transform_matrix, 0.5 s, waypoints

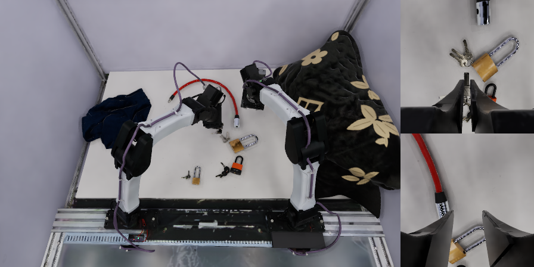R 461 -173 115, 52 -12 -85, -19 -98 3, 41. L 362 -32 115, 42 -37 -83, -16 -93 33, 8. Camera -163 2 965, 50 5 -87, 2 -100 -4
right matrix: 0.833 -0.192 0.519 0.461 -0.149 -0.981 -0.124 -0.173 0.533 0.026 -0.846 0.115; gripper: 0.041
left matrix: 0.892 -0.163 0.423 0.362 0.006 -0.929 -0.371 -0.032 0.453 0.334 -0.827 0.115; gripper: 0.008

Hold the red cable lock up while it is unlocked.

right matrix: 0.792 -0.324 0.518 0.451 -0.260 -0.946 -0.194 -0.245 0.553 0.018 -0.833 0.150; gripper: 0.042
left matrix: 0.662 -0.580 0.475 0.453 -0.480 -0.814 -0.327 -0.064 0.576 -0.012 -0.817 0.088; gripper: 0.000
